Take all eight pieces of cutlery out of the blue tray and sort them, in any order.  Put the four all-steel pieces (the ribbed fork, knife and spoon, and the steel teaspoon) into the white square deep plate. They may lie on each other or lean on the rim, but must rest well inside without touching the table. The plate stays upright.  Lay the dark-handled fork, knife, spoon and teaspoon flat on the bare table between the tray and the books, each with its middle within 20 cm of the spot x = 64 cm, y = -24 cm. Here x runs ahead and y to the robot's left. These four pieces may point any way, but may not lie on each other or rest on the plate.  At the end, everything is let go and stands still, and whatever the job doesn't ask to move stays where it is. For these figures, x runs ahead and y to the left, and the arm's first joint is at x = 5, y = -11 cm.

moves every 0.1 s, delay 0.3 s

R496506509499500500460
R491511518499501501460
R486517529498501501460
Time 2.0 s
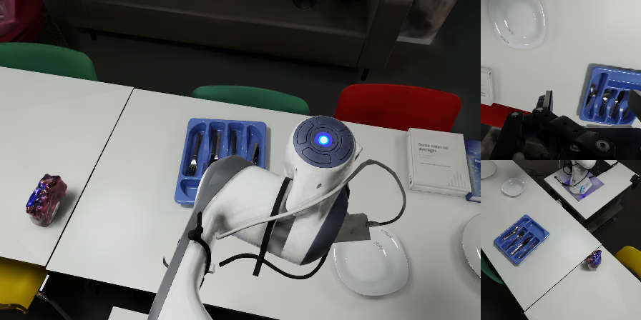C557 R535668338511596526401512495087e473611213

R482521538498502501460
R481524543498502502460
R481524544498503502465
R483523544498503502475
R484521544498503502486
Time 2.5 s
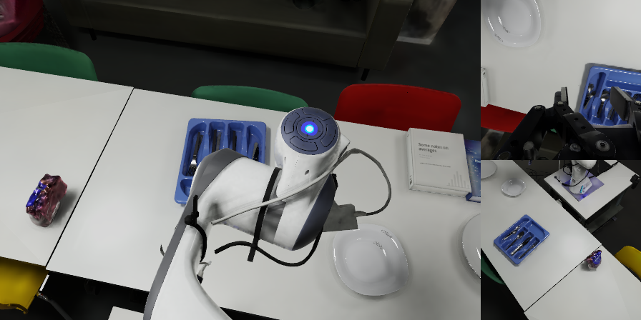C557 R532672342510596524401512494054e474609217

R484519545498503502500
R484519546498503502500
R484519546498503502500
R484519547498503502500
R484519547498503502500
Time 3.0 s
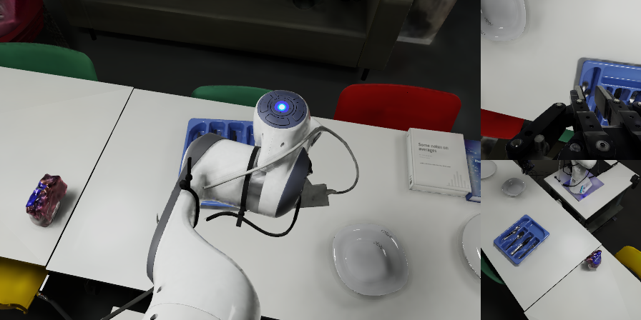C557 R523683357509597520401510495020e478603232

R484519547498503502500
R483520547498503502500
R483520547498503502500
R483520547498503501500
R483520548498503501500
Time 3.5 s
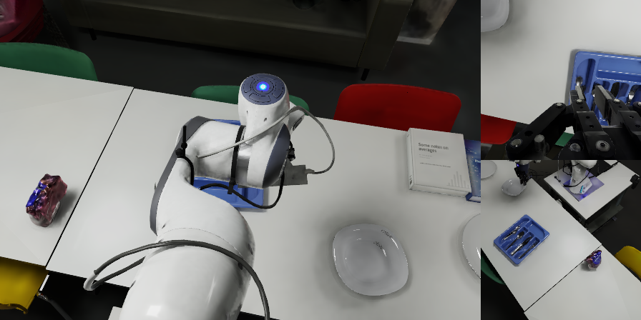C557 R516691371507598517400508497020e480601247

R483521548498504502500
R483521548498504502500
R483521548498503502500
R483521549498503502500
R483521549498503502500
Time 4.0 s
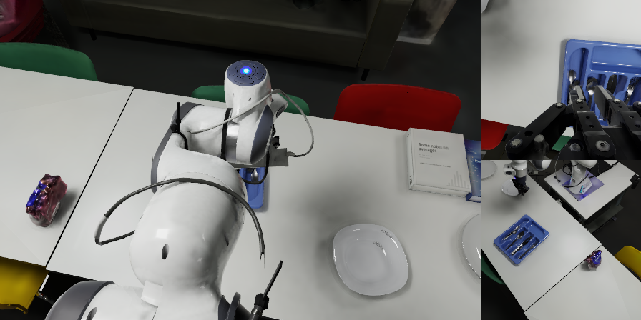C557 R509700385506599513400507499020e481601264

R482521549498503502500
R482521548498503502500
R482521548497504502500
R482521547497504502500
R482521546497504502500
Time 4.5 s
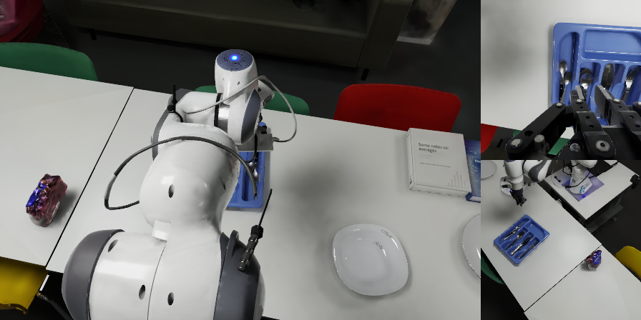C557 R503709399505599510400505500020e481605281

R481521545496503502500
R481521544496503502500
R481521544496503502500
R481521545496503502500
R481521545495504502500
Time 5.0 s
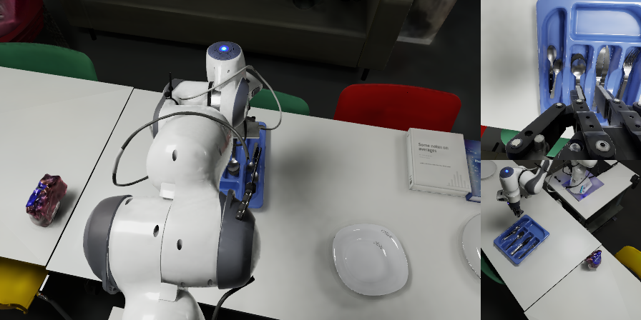C557 R497717412504600508400504502020e480612295

R481520544495504502500
R486514534497503502500
R487512531497503502500
R489510527497503502500
R489508526497503502500
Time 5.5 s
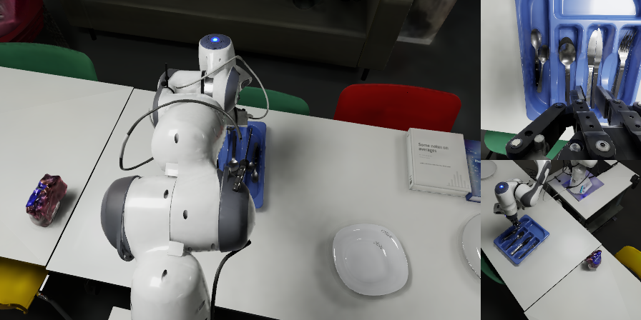C557 R489726427502600504400502504020e479623310

R490506523498502501500
R491506520498502501500
R491505517498502501500
R492503514498502501500
R493502513498502501500
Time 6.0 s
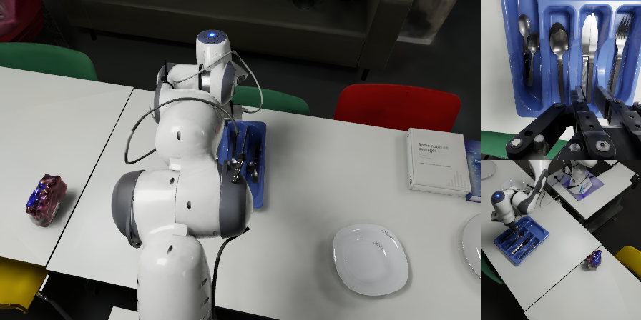C557 R486731435501600502400501505020e479632318

R493501512498502501500
R493501512498502501500
R494501511498502501500
R495500508499502501500
R496499506
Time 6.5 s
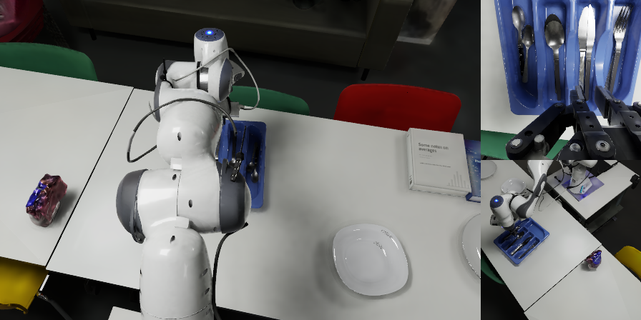C557 R484733439501600501400501505020e478637322

R496498503
R496497502
R496497502
R497497502
R497498501
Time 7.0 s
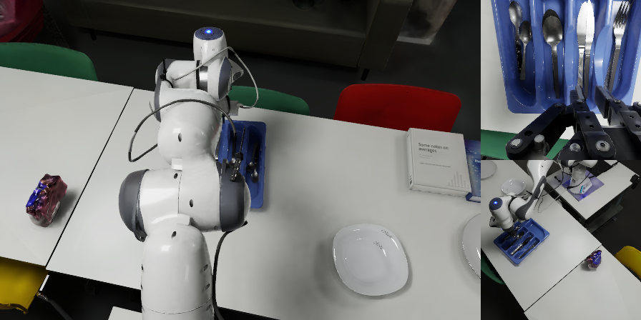C557 R483734441501600501400501505020e478640324

R498499501
hold
hold
hold
hold
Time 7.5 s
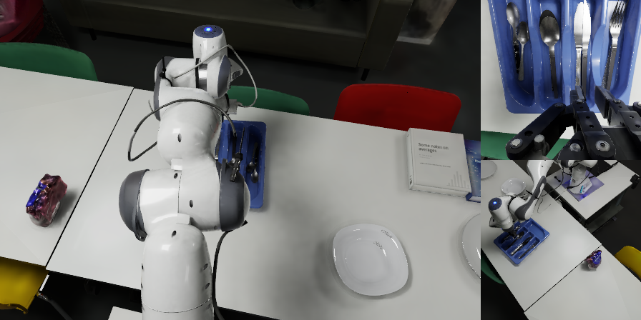C557 R482733441500600500400500507020e478641324

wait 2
R499511500
R497523501
R494536502
R492545504
R491550507
R491551508
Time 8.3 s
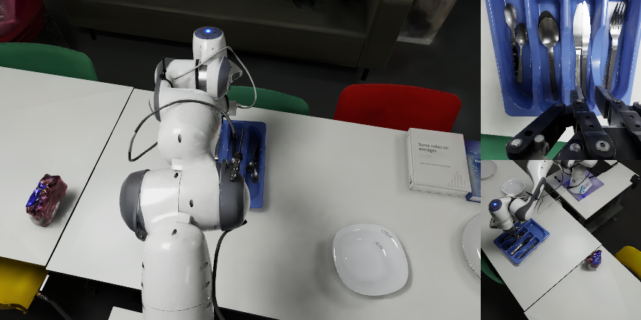C557 R482736441500600499400500507020e478643325

R492550508
R494548509
R496546509
R498544509
R499539509
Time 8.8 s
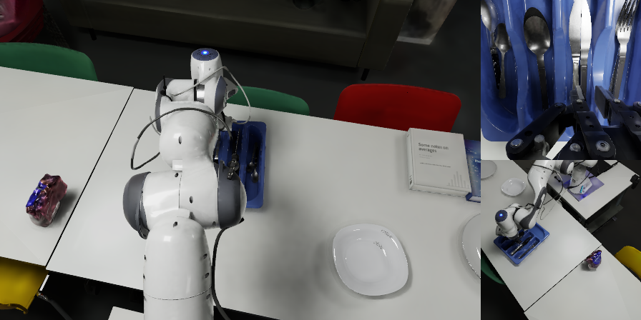C557 R479755441501600497400501507020e477650329

R499534509
R499525509503501501500
R499518508503501501500
R499510508503500501500
R500504508503500500500
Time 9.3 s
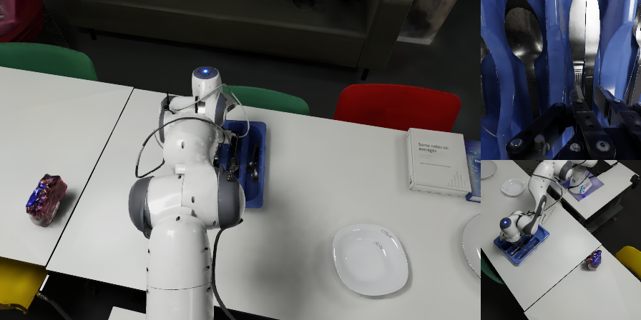C557 R478770441501600497400501507020e476659332

R500503507
R500503506
R500503505
R500503505
R500502504
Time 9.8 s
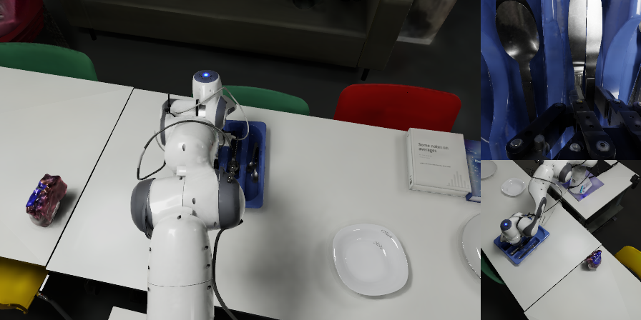C557 R478773442500600497400501507020e476662333

R500502503
R500502501
R500502500
R500502499500500500480
R500502499500500500480
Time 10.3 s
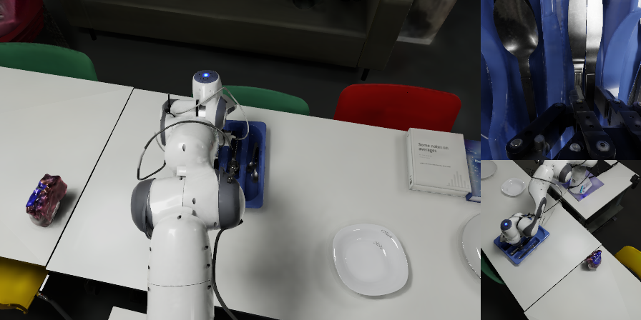C557 R478773443500600499400501507020e476662333

R500503498500500500483
R500503498500500500490
R500503498500500500490
R500503497500500500490
R501503497
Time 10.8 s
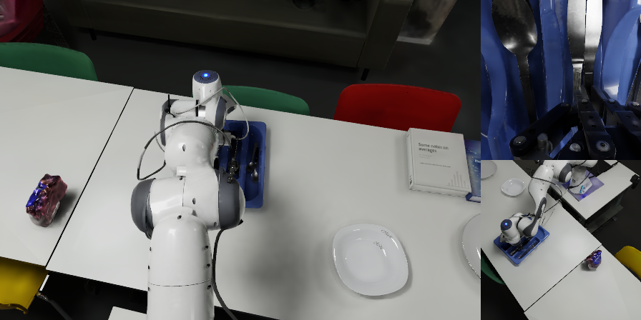C557 R478773443500600500400500507010e476662333

R501503497
R501503497
R501503497
R499503497
R498503497
R496503497
R495503498
R495503497
R495503497
R496500497
R496498497
R497489497
R497480497
R497468497
R498456496
R498450496
R499448493
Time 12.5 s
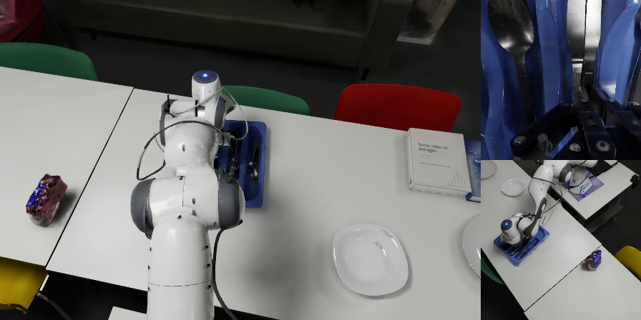C557 R477773444500600501400500508010e476662333

R499458489497500500490
R500469487496500499490
R500479486496500499490
R501484487496500499490
R501486487496499499490
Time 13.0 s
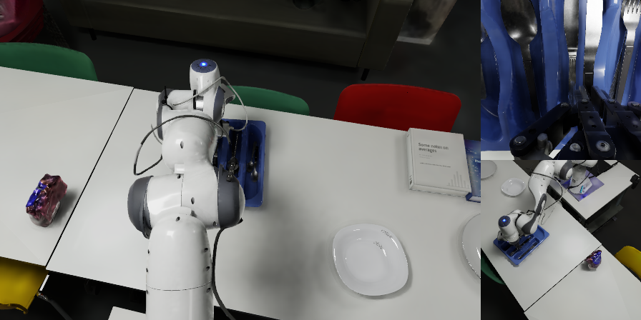C557 R476763446500600503400499508010e476658331

R501485488496499499490
R501484490
R501487493
R501492496
R501498497
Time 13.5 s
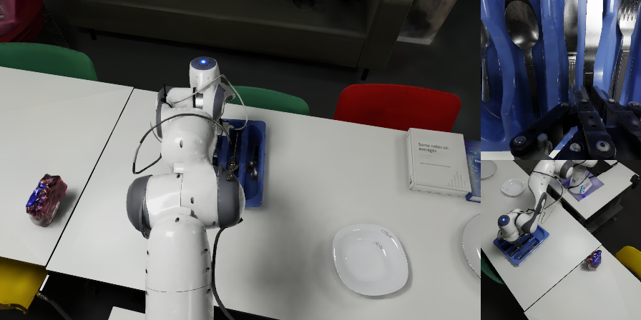C557 R476761444499600500400499508010e476656331

R501503499
R502505501
R502504502
R501502504
R501501505
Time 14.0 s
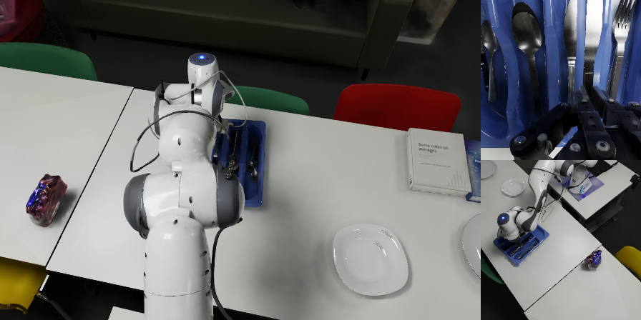C557 R476757442500600499400500507010e476652330

R500501505
R500501505
R500501505
R500501505
R511501501
R522501496
R534501491
R541501486
R545500481
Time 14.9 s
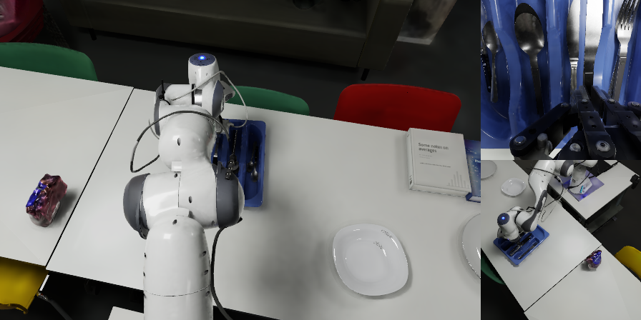C557 R477758442501600499400501507010e476652330

R544497477
R542494475
R540492474
R538492474500499503490
R537492474501499503490
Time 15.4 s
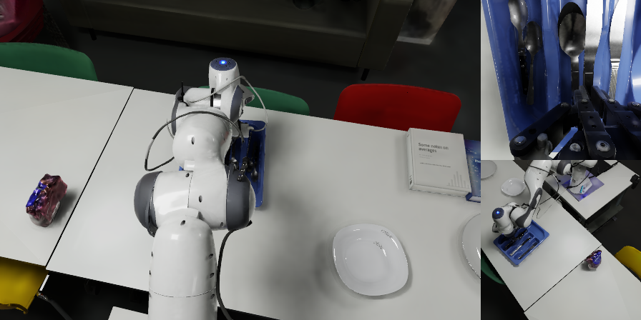C557 R494759440503600499400503508010e481651329

R537493474501499503490
R537494474501499503490
R537494474500499503490
R536494475500499504490
R536494476501499504490
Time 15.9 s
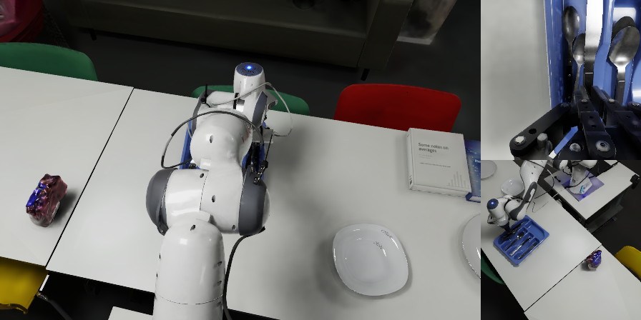C557 R512758434503600499400503508010e488646326

R536494476501499504490
R536495477501499504490
R535495477501499504490
R534495478501499503490
R534494478502499503490
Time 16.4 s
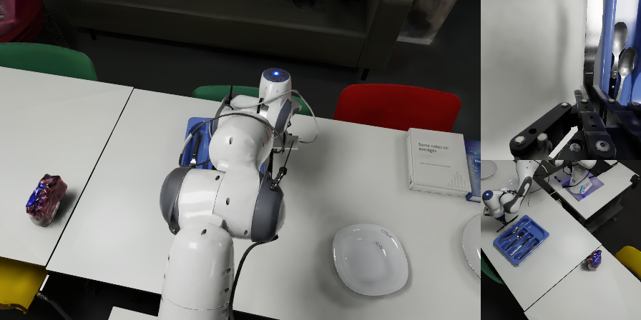C557 R529758428503600498400503508010e494644324

R534494479502499503490
R534494479502500504490
R533501480502500504490
R531507481502499504490
R520519486502499504490
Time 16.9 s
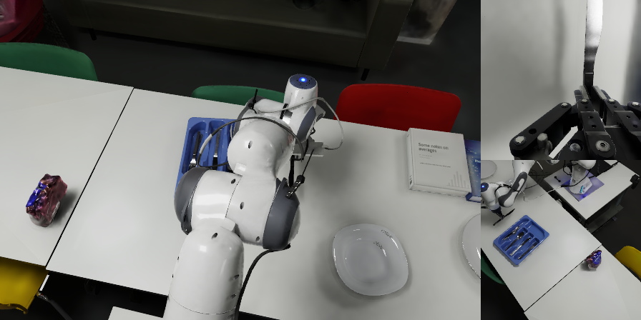C557 R546757421504600498400504507010e501643322

R509527492502499503490
R500532497502499503490
R495526501502499503490
R494522502502499503490
R494517503502499503490
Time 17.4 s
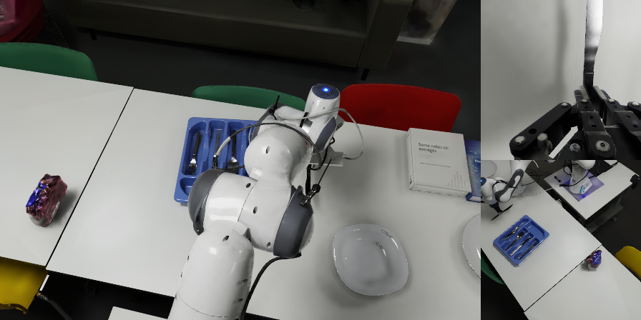C557 R558761415503600498400503508010e506645321

R494514504502500503490
R494513505502500503490
R495513506503500503490
R495510506503500503490
R495510506503500503490
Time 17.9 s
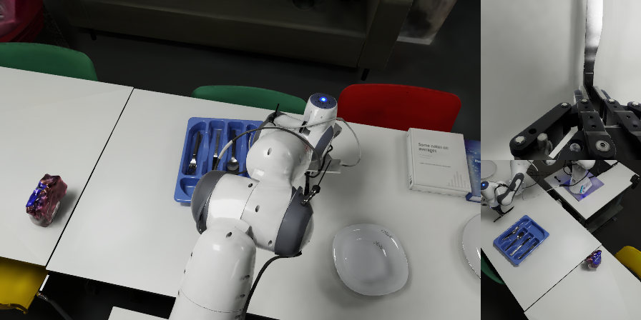C557 R558768414503600497400503507010e506648322

R495511506502500503490
R495511506502499503490
R495509507502499503490
R495507507503500503490
R495505507503500503490
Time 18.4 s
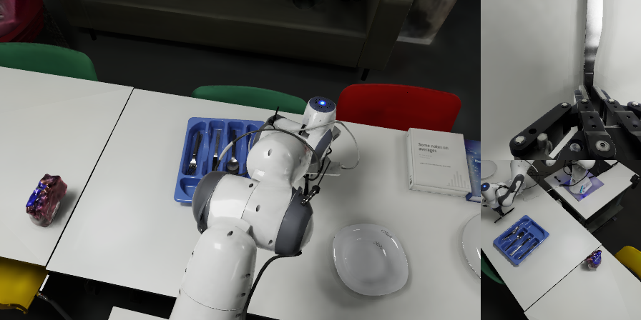C557 R558771414503600497400503507010e507650323

R495503506503500503490
R495503506503500503490
R495503506502500503490
R496503504502499503514
R498502503501499502509
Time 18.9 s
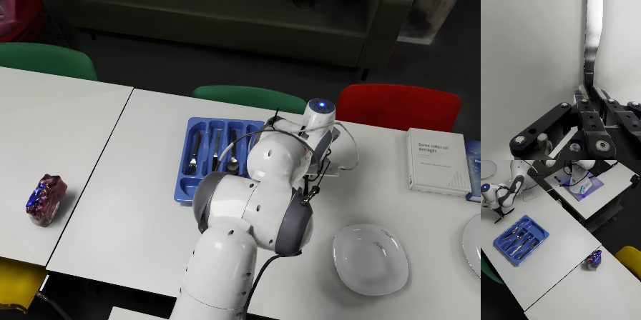C557 R558773414503600498400503507010e507651323

R500501501501500501509
hold
hold
hold
hold
